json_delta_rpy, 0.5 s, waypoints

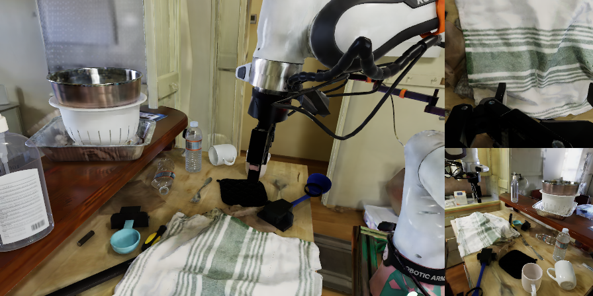R 344 126 269, 4 7 -100, -10 99 7, 84. Camera 218 630 539, 34 -85 -39, -92 -39 5

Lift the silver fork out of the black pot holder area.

{"arm": {"position": {"x": 106.6, "y": -87.9, "z": 77.7}, "rotation": {"roll": -20.0, "pitch": 0.8, "yaw": 11.9}}}
